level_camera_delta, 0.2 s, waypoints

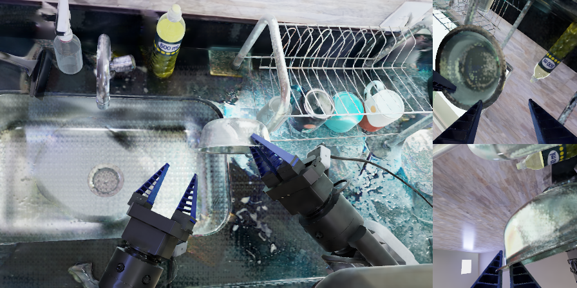R 217 631 240, -71 -18 69, -35 93 -11, 10. L 109 728 200, 41 -12 90, -75 52 41, 61. Camera 1031, 22 92 33, 97 -23 0

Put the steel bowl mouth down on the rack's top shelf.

R509494493505501499490 L499502500500500500501
